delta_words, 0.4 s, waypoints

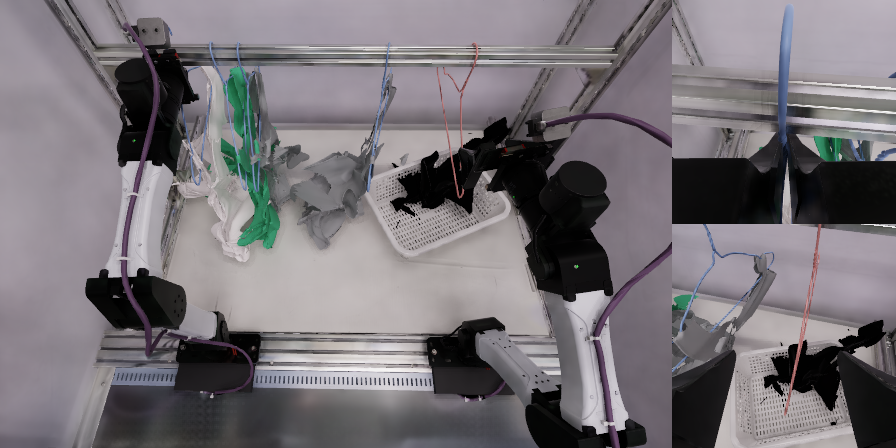R 262 499 440, -22 1 98, 98 1 22, 88. L -323 490 645, -8 1 100, 100 0 8, 4. Camera 957, -1 87 50, 100 1 0

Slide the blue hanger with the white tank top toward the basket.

R right 0 open 1 L up 9 near 19 tipaway 0 close 4
